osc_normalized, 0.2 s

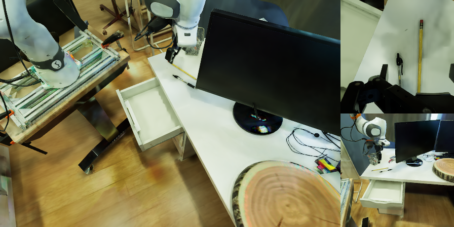R 388 -320 120, 4 18 -98, 100 4 4, 88. Camera -67 -695 733, 33 31 -89, 67 -74 -1

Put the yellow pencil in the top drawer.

[0.035, -0.012, 0.010, -0.014, 0.024, 0.009, -1.00]
